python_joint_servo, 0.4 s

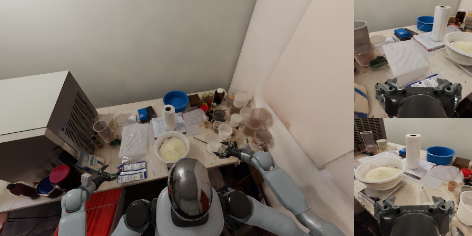R joints -138 27 107 133 68 -28 -31, 367 -245 194, 61 57 -54, 68 -73 0, 94. L joints 138 -49 -110 -123 -59 31 45, 300 434 167, 73 -34 -59, -39 -92 3, 101. Camera -101 33 1128, 62 -2 -78, -8 -100 -3
right.servo_j([-2.404, 0.466, 1.867, 2.318, 1.193, -0.497, -0.548])
right.gripper.move(0.094)
left.servo_j([2.400, -0.847, -1.928, -2.146, -1.031, 0.533, 0.784])
left.gripper.move(0.101)

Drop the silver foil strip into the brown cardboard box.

right.servo_j([-2.377, 0.080, 1.821, 2.348, 1.323, -0.506, -0.296])
right.gripper.move(0.066)
